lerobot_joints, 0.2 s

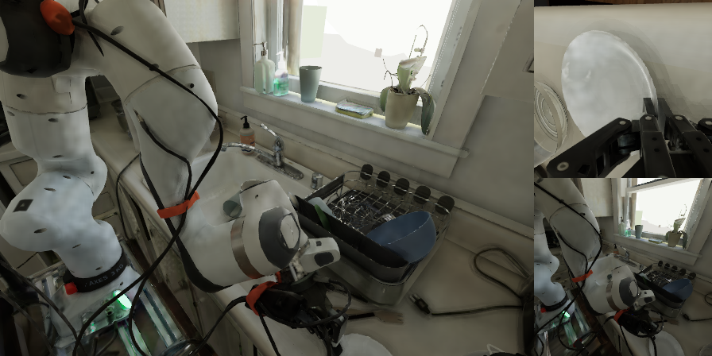R joints -35 14 -30 -135 -97 170 32, 264 -507 31, 1 -61 -79, -1 79 -61, 5. Camera 4 -594 575, 58 61 -54, 72 -69 0
{"j1.pos": -34.8, "j2.pos": 13.9, "j3.pos": -29.8, "j4.pos": -135.0, "j5.pos": -96.7, "j6.pos": 170.4, "j7.pos": 32.4, "grip.pos": 6}

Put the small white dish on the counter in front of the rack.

{"j1.pos": -34.9, "j2.pos": 14.2, "j3.pos": -29.4, "j4.pos": -134.7, "j5.pos": -96.8, "j6.pos": 170.4, "j7.pos": 32.9, "grip.pos": 0}
